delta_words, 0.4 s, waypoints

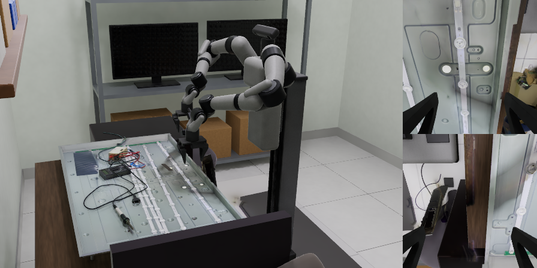R -68 697 1986, 1 100 2, -95 1 -32, 89. L -35 711 1638, 1 100 0, 94 -1 33, 70. Camera 859, 0 34 94, 100 0 0

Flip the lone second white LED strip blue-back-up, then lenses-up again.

L left 155 down 42 away 16 cw 2 tipleft 1 open 1
